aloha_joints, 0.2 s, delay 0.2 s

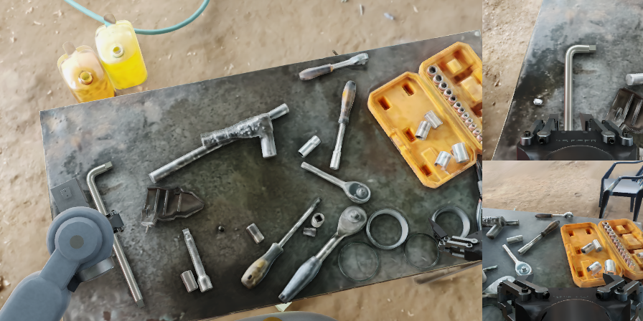R joints -118 71 71 135 26 -30 -30, 293 -343 143, 77 19 -60, 24 -97 0, 103. L joints 54 -29 -9 -124 -132 33 -85, 366 307 69, 25 7 -97, 30 -96 0, 32. Camera 119 75 1219, 28 -4 -96, -14 -99 0
[0.938, -0.515, -0.150, -2.160, -2.304, 0.572, -1.490, 0.31, -2.059, 1.238, 1.234, 2.353, 0.453, -0.521, -0.517, 1.00]

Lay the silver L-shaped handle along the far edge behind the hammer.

[0.940, -0.527, -0.073, -2.108, -2.211, 0.556, -1.403, 0.31, -2.059, 1.238, 1.234, 2.353, 0.453, -0.521, -0.517, 1.00]
